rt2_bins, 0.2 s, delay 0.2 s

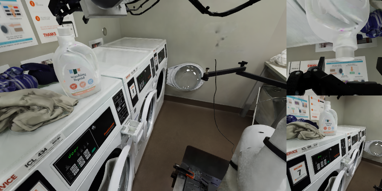R 645 -36 317, 77 -13 -63, 17 99 1, 84. Camera 189 318 349, 39 -75 -53, -89 -46 0

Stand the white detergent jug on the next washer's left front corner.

0 128 128 128 128 128 128 1
